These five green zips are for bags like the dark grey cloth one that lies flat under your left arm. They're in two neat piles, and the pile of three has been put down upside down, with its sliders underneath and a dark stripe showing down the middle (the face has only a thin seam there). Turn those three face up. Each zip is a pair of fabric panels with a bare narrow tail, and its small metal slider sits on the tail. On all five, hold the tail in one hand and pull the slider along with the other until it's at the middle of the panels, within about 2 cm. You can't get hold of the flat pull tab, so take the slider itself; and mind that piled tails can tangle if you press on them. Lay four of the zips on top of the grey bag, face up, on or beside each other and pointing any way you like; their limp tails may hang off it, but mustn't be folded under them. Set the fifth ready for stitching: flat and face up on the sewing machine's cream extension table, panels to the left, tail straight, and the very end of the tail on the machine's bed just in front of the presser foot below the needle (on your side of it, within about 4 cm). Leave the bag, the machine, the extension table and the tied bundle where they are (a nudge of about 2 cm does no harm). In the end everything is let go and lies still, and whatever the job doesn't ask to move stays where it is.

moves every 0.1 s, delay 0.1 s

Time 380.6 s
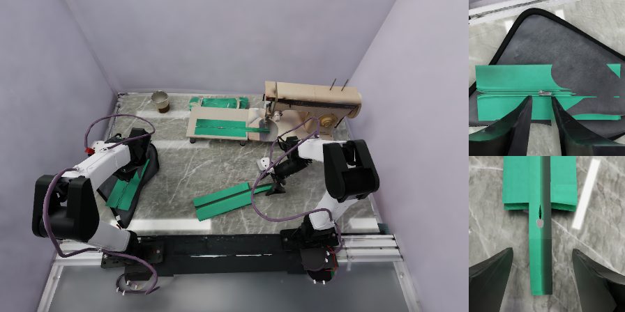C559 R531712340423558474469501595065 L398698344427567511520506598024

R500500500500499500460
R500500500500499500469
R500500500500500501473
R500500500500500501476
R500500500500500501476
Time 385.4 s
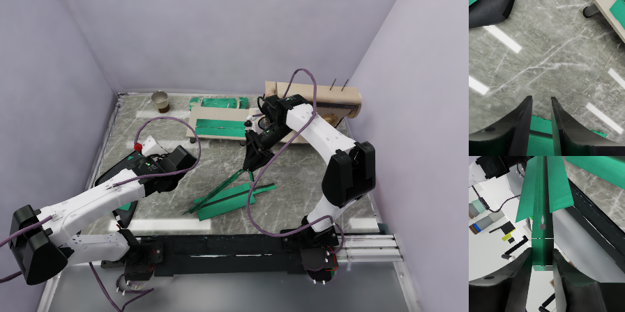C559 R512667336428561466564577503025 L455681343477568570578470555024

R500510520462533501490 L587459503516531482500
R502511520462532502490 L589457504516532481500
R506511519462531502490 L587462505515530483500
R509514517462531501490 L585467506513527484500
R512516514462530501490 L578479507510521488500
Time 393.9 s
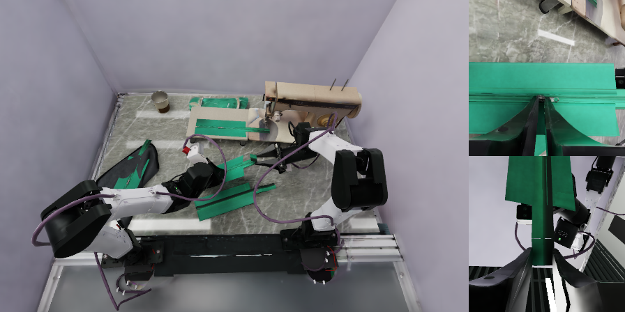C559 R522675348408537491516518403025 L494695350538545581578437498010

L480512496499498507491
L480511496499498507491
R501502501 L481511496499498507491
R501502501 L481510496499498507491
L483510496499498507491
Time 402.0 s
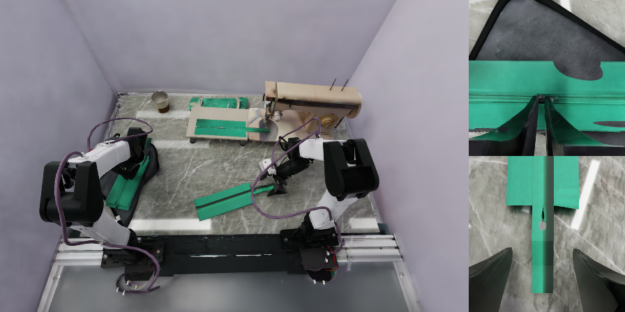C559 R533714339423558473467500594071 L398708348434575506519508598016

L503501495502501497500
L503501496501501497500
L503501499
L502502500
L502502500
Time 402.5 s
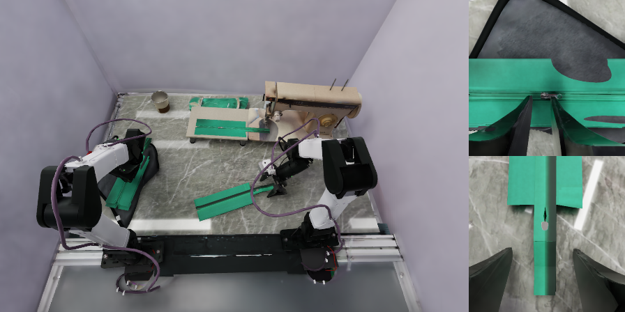C559 R533714339423557472467502594071 L398708347436576508520506598024

L501502500
L500496499
L500491499
L500484499
L500479500
L500475502
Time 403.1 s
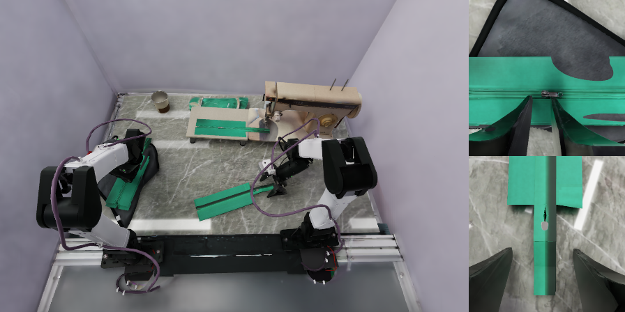C559 R533714339423557472467502594071 L399707346437577508520507598024

L500475504
L500478504
L500482502
L500483502
L500483503
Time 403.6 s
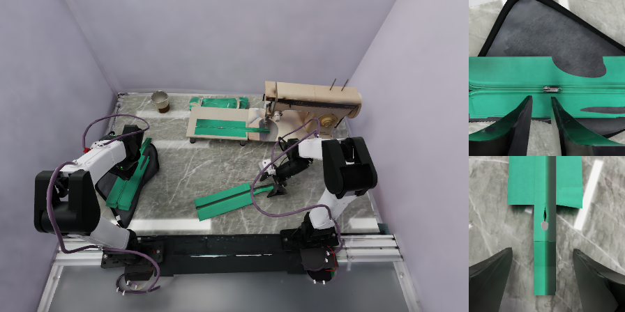C559 R533714339423557472467502594071 L399702346437577508520507598024

L500481504
L500482504
L500485504
L500488503
L500489504
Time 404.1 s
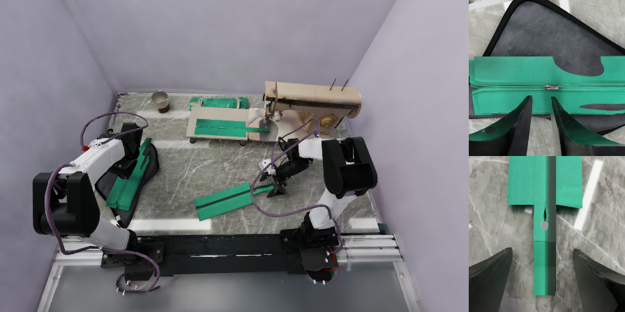C559 R533714339423557472467502594071 L398700346437577507520507598024

L500490504
L500490505
L500491504
L500494502
L500497500
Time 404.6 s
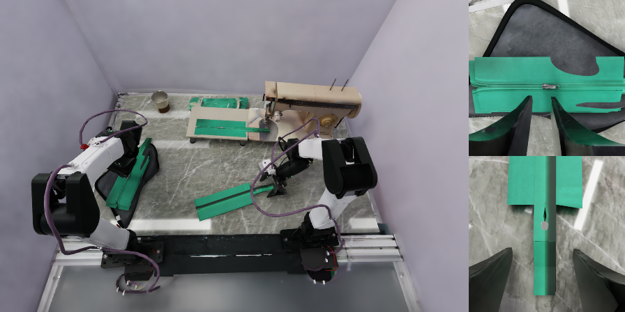C559 R533714339423557472467502594071 L398698347437577508520506598024

hold
hold
hold
hold
R500500500500500500460
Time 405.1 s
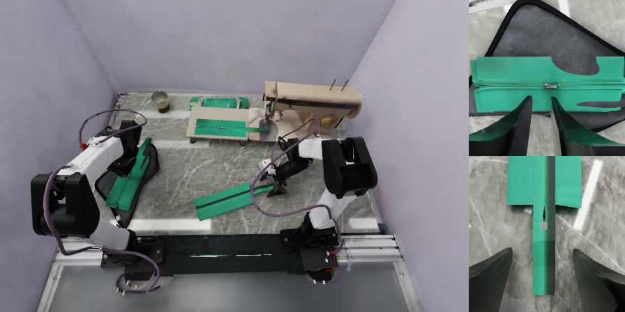C559 R533714339423557472467501594071 L398697347437577508520507598024

R500500500500500500460
R500500500500500500460
R500500500500500500467
R500500500500500500472
R500500500500500500476
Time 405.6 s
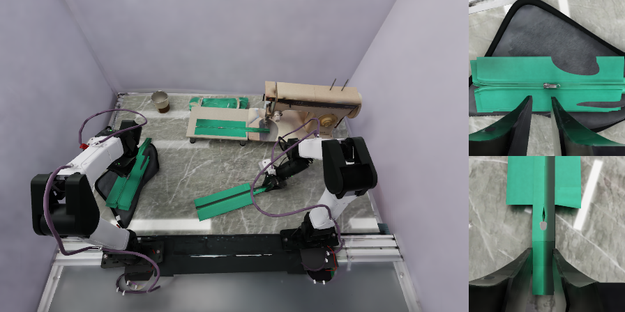C559 R533714339423557472467501594025 L398697347437577508520507598024

R500500500500500500476
R500500500500500500476
R499494500500500499490
R499489500500500498490
R498479500501500496490
R498470498501501494490
R499468495501501493490
R501471494499501493490
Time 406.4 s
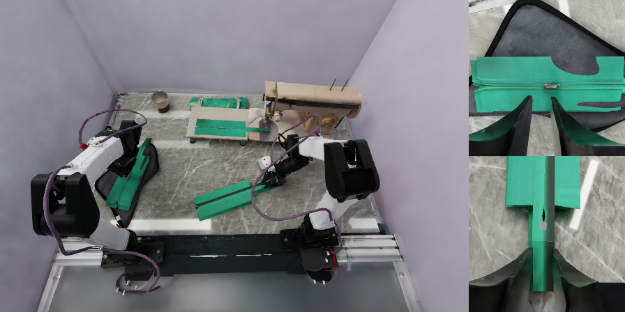C559 R531709341423558474467498594025 L398697347437577508520507598024

R504484492497502493490
R505494491495501493490
R506499491496501494490
R505499493497501495490
R505498494498501495490
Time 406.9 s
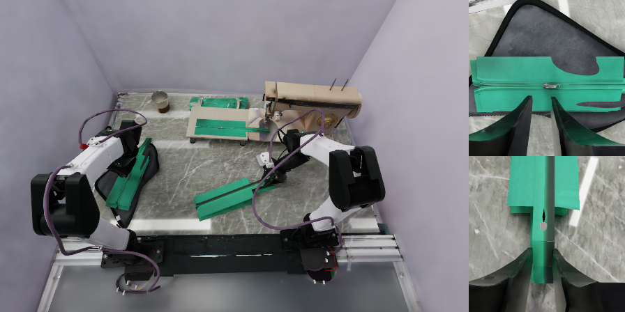C559 R531704341424560474467499594025 L398697347437577508520507598024

R505498495499500495490
R504498496500500496490
R502498497
hold
hold
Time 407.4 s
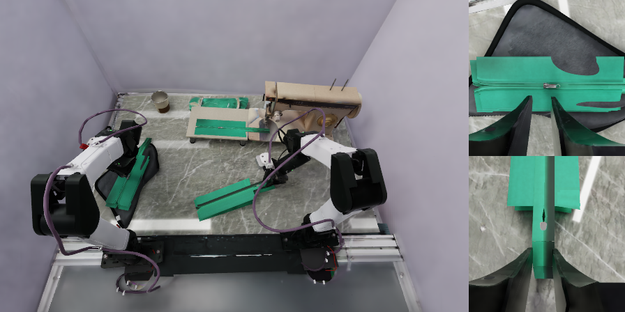C559 R532703339427563474468501595025 L398697347437577508520507598024

hold
hold
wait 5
R498495499499501499490
R496488498497502497490
R491472495494505492490
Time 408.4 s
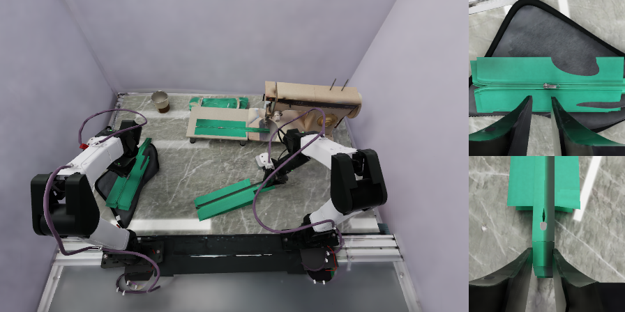C559 R532703339427563474468502595025 L398697347436577508520507598024

R487457494492507487490
R483449491486513483490
R483449487480518480490
R486458484472525477490
R487464483467529476490
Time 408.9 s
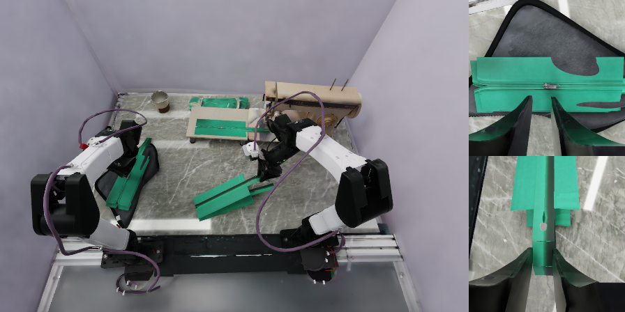C559 R524686337434570473475514596025 L398697347436577508520507598024

R489472486464532477490 L508498500502503499500
R489479489461534479490 L515496500503506498500
R490484492461534481490 L536489499507513496500
R489484494462534483490 L554484498511520493500
R488484497463534486490 L570482495513525491500
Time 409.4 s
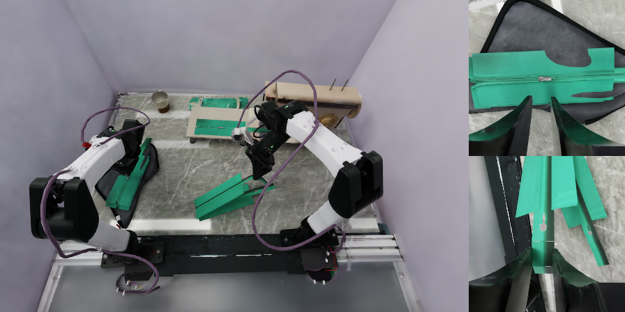C559 R518675334440573467515551585025 L403694348438576516527502596024

R487484499463534489490 L576484491512527489500
R487486503463535492490 L579487491511527488500
R487487506463536494490 L580490491510527487500
R488488511463536495490 L580490492510527487500
R488489514464536496490 L580489493511527487500
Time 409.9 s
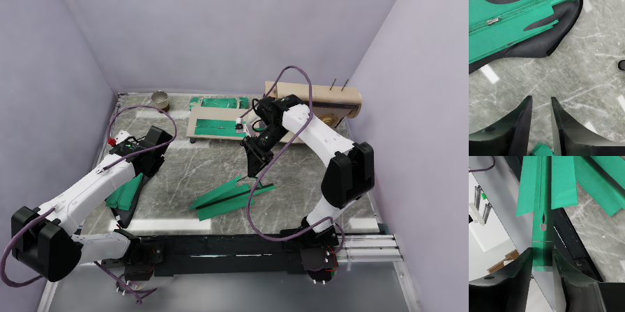C559 R515670334437568463551573546025 L433682348458574552559479578024

R490492516464535497490 L580487495512527487500
R493496518463535498490 L582484496513528487500
R497501519463535499490 L583481498513528487500
R499505520462535500490 L584478499514530487500
R501508521462534500490 L586475501515530488500
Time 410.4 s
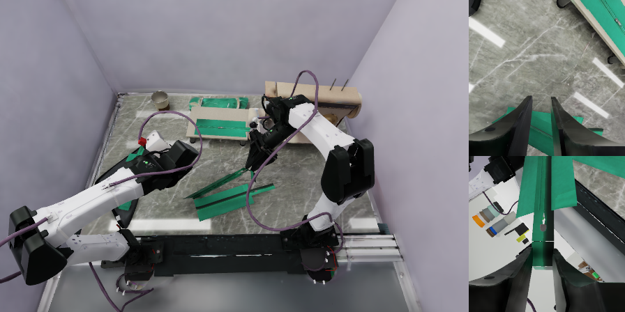C559 R515668338426559466565576491025 L462676345489567573578460548024

R502508521463533501490 L589472502516532487500
R506510520463532501490 L588476503515530489500
R509512519463531501490 L586479504513528489500
R512512517463531502490 L578489506510521491500
R513511516464531502490 L571497507507516493500
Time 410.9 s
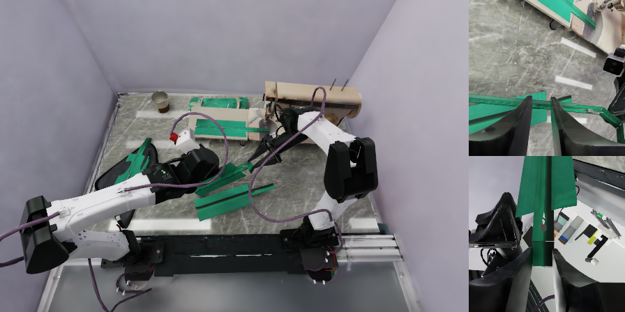C559 R518672343416548474552557436025 L489669345520554582583447515024

R513509514466530503490 L562504507505511494500
R513505513468529503490 L556508506503508495500
R510500511476523504490 L544505504502506495500
R508499510481519504490 L535502504502505496500
R504497508489512504490 L523498502502504496500
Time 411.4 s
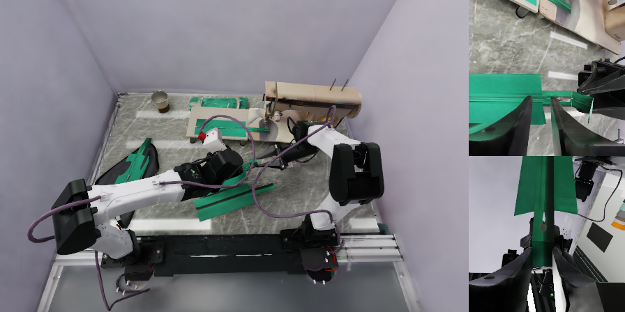C559 R523677346411542486526524407025 L507673347528551581583445506024

R502497506494507504490 L517496501502503496500
R501496505497504504490 L513497500502503496500
R501497503499503504490 L512498499501503497500
R502497503500503504490 L512498500501503497500
R502497503500503504490 L511499499501503498500
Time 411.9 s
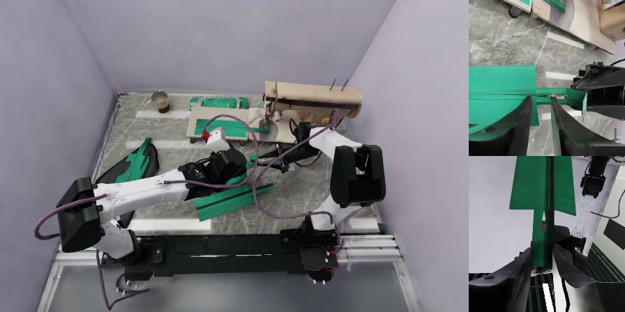C559 R523677347410542489520517403025 L510673348529550582582444505024

R501497502500502504490 L510499499501503498500
R501498500 L508499499501503498500
L505499499
L502500499
L501502498
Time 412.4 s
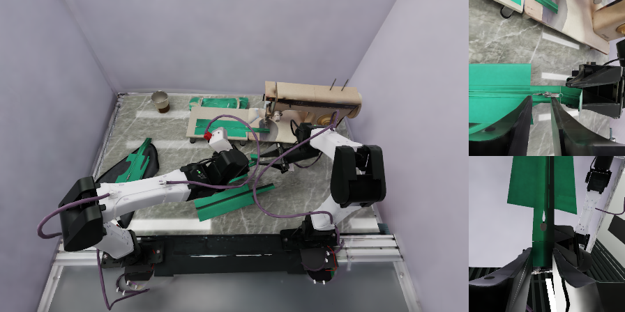C559 R524676348408538491517517403025 L512672348532547582581441503024

L500503498
L499504498
L498503499
L498503499
L498503499
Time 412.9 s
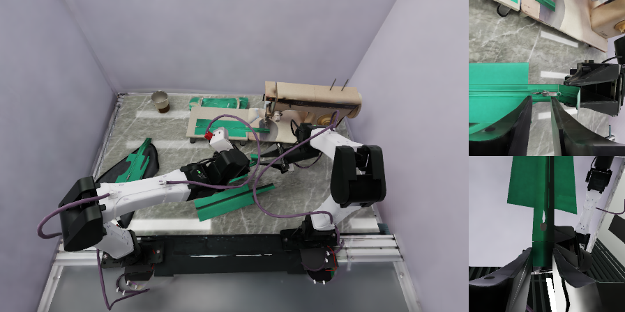C559 R524676348408538491517517403025 L513672348533547582581441501024

L498503500
L497503500
L497503500
L498503500
L498503500
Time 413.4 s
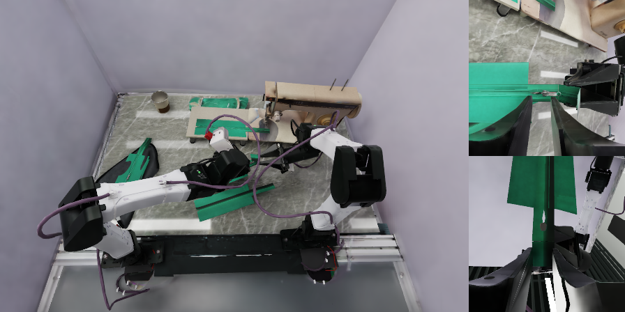C559 R524676348408538491517518403025 L513672348533548581581441501024

L498503500
L498503500
L498503500
L498502500
hold
L502502500499499501500
L505503501
L508505501
L510505503
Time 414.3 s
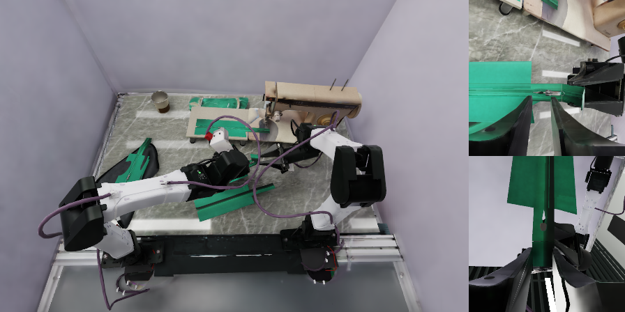C559 R524676348408538491517518403025 L513673348533549581582442502024

L511501503499498499500
L511495503500498497500
L511490503501498496500
L510489503501498496500
L510489503502498496500
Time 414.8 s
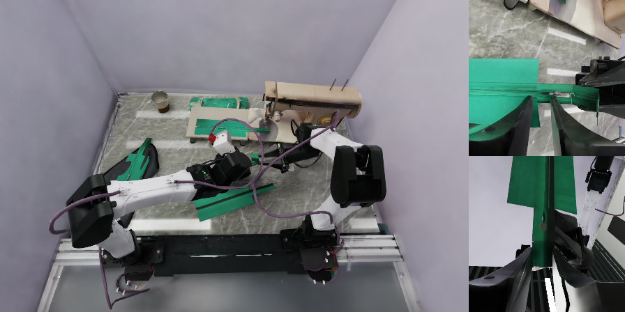C559 R524676348408538491517518403025 L513678348531551580583445503024

L510490503502498496500
L510490504502498496500
L510490504502498496500
L510490505502498496500
L510490505502498496500
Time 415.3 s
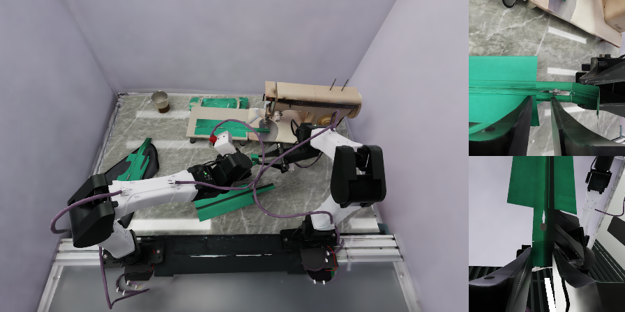C559 R524676348408538491517518403025 L514678347531552580584445503024

L510489506502498496500
L510489506502498495500
L510489506502498495500
L510489506502498495500
L509490505502498496500
L506491504502498496500
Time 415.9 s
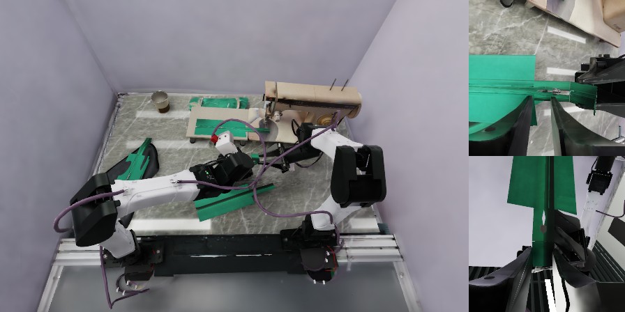C559 R524676349408538492516518403025 L516678348531551580583444503024

L503494504502498497500
L501495504501498498500
L500496504
L501496504
L501496503
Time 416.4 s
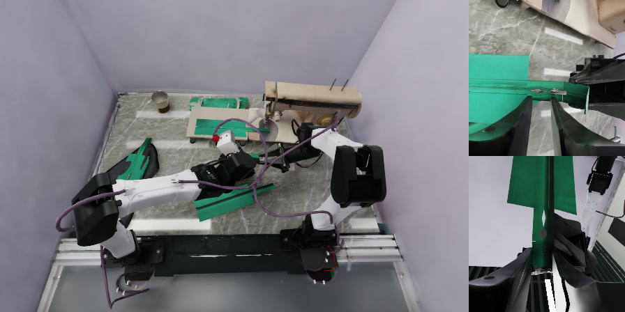C559 R524676349408538492516519403025 L517677348532551580582443503024

L501496502
R499499499 L502496501
R499499499 L502496501
L501496501
R499499499 L501497502
R499499499 L500497502
L499498503
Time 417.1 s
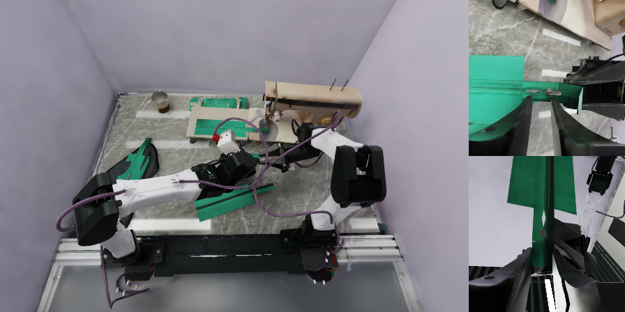C559 R524676349408538492516519403025 L518676348532549581581442503024

L498496504
L497494506
L498494506
L498496504
R500500502 L498502499498503503500
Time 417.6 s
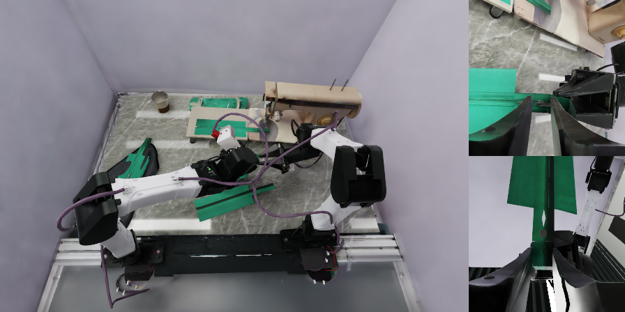C559 R524676348408538491517517403025 L518672351531547583580440504024

R500500502 L498506496497503503500
R500500502 L498508496497504503500
R500500502 L498508495497504503500
R500500502 L498508495497504503500
R500500502 L498508495497503503500
L498508495497503503500
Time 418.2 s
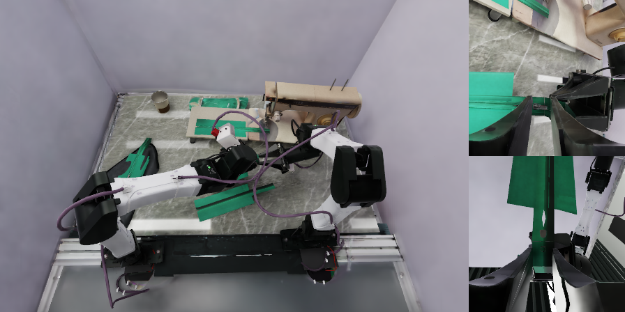C559 R524676348408538491517517403025 L518671352531546583579439504024

L498507495498503503500
L498507496498502503500
L498505496499502503500
L498505497
L498503498
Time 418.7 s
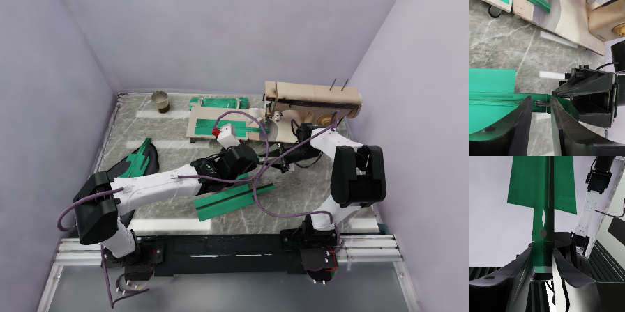C559 R524676348408538491517518403025 L518672351532549581581441503024

L498502499
L498502499
L498502499
L498502499
L498501500
hold
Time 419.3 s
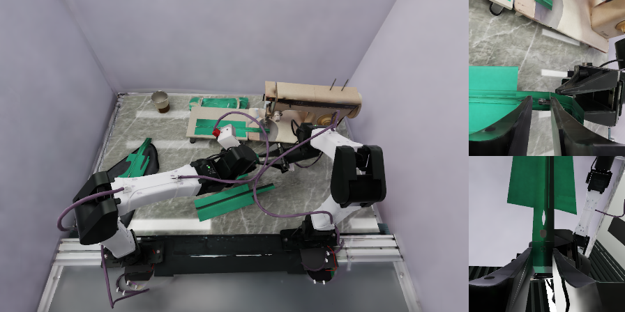C559 R524676348408538491517518403025 L518673351533550581581442503024

L499498501
L499498501
L499498501
L499497501
L500497501
L500497501
L499497501
L499497498
L500497495
L499498495
L499497496
L500497495
L501497496
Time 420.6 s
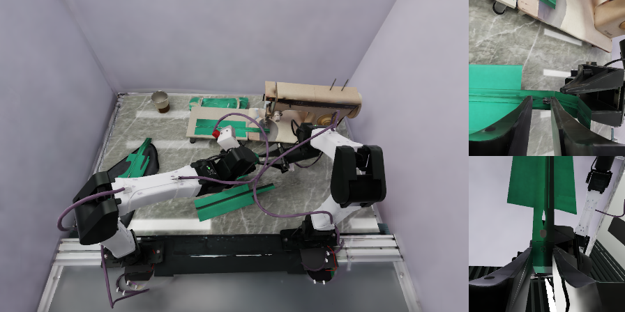C559 R524676348408538491517518403025 L517674350532550581582443503024

L502497497
L502497498
L502497499
L502498499
L503498499
L503498499
L503498499
L503499499
L504499499
L503499500
L503500500
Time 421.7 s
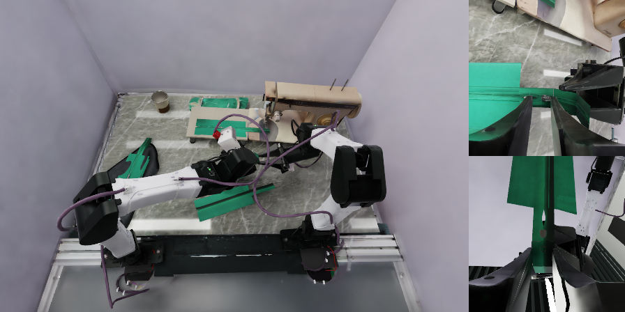C559 R524676348408538491517518403025 L518674350532550581582443503024

L502501501
L501501501
L501501501
L501502501
L501502500
L501502500
L501502500
L501502500
L501502500
L501502500
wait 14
L501501500500501500477
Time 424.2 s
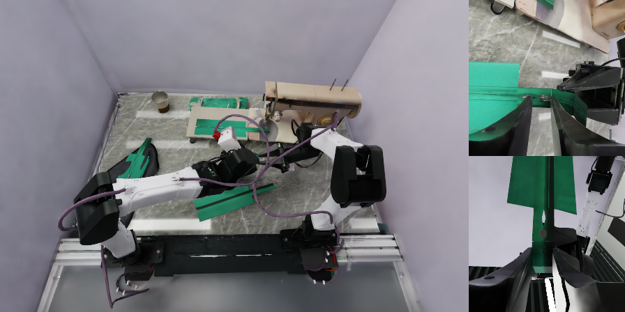C559 R524676349408538492516518403025 L518674350531549581581442503024

L501501500500501500477
L500500499500500500485
L497502499
L497502499
L497502499
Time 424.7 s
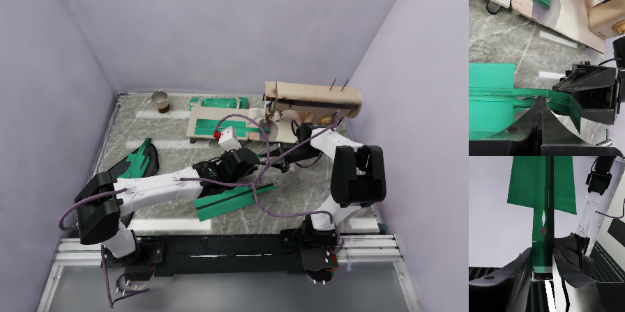C559 R524676349408539492517518403025 L519674350533548582580440503000

L494504499
L491506498
L482513498
R499497500 L473518498
R499496500 L466523497
R499496500 L462525497
R500497501 L462525498
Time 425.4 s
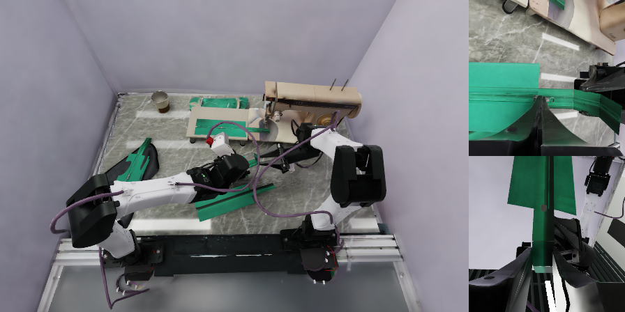C559 R524677348409540491517517403025 L512680349531548582580440504000

R500497501 L464523499500503502500
R500497501 L474515499501503502500
R500497501 L478511499501503502500
R500498501 L482507500501503501500
L482507500501503501500
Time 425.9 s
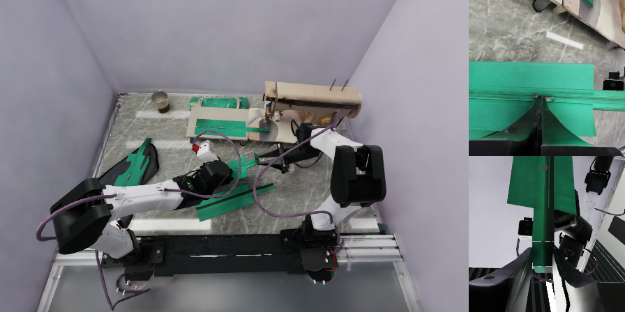C559 R524676348408538491517517403025 L500690348530549582581441505000

L484505500
L487503500
L491498500
L493497500
L493496500
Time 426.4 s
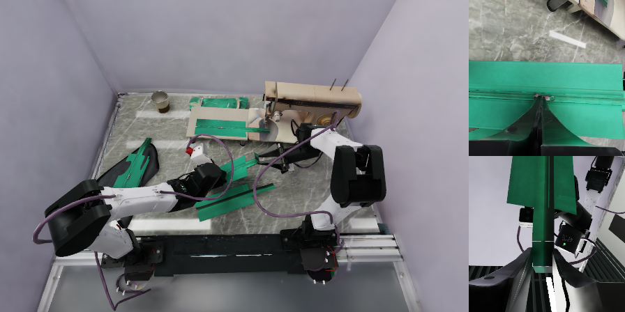C559 R524676348408537491516517403025 L495694348530550581581442505000

L492496500
L492497501
L493496501
L495493502
L497491502
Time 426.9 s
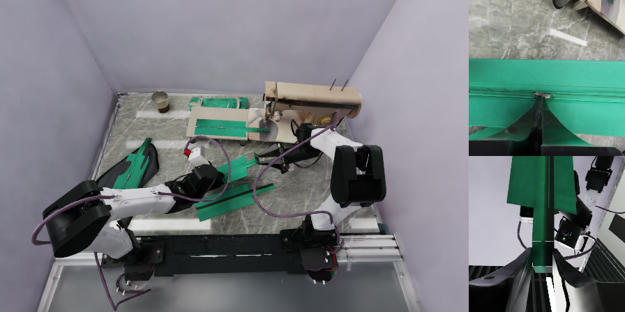C559 R524676348408537491516517403025 L493697348531550581582442505000

L498490502
L498490502
L498490502
L499490503
L500490504
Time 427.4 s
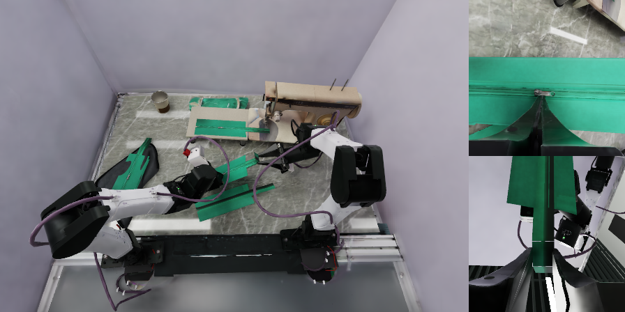C559 R524676348408537491516518403025 L492697347532550580582443503000

L500493503
L501496502
L501497502
L501497502
L501497502
L501497502
L501497502
L501497502
L501497502
L501497501
L501497501
L501497501
L501497501
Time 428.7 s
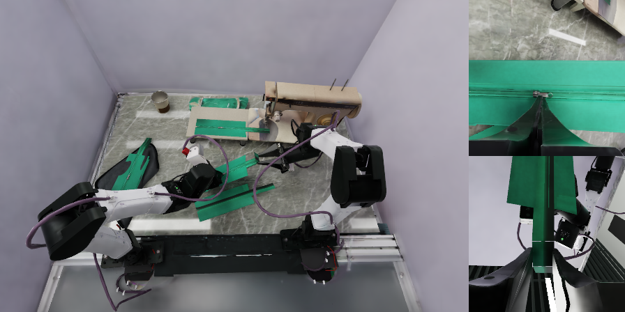C559 R524676348408538491517518403025 L492695348533549581582442502000

L502497501
L502498501
L501498501
hold
hold
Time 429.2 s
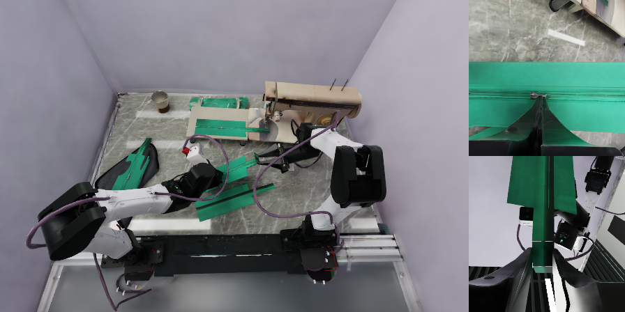C559 R524676348408538491517518403025 L492695348533549581581442502000

hold
L499502500500499500514
L497504500500499500509
L495506501500499500521
L494508500500499499511
L493509500499499500510
L493512499
